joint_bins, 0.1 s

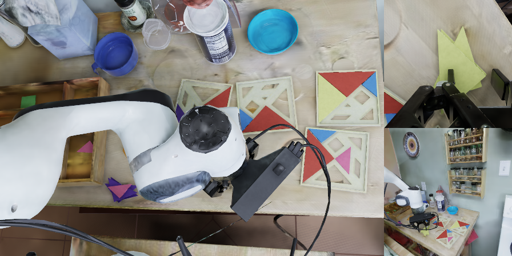R joints 91 33 -90 -166 70 145 -116, 292 -96 19, 0 0 -100, -76 65 0, 51. Camera 144 -205 856, 28 24 -93, 7 -97 -23

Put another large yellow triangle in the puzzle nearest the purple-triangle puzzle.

130 130 125 128 127 126 128 154
